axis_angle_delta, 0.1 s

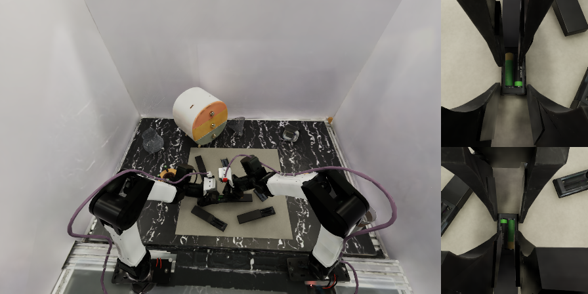R 274 13 51, 0 86 -51, 100 2 3, 16. L 270 44 22, 1 -91 -41, -100 -1 -1, 34. Camera -81 8 817, 62 2 -78, -1 -100 -3

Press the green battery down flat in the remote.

right position: 0.1 0.0 0.1; rotation: 0.68 -0.71 0.17 0.6; gripper: 1.6
left gripper: 1.8
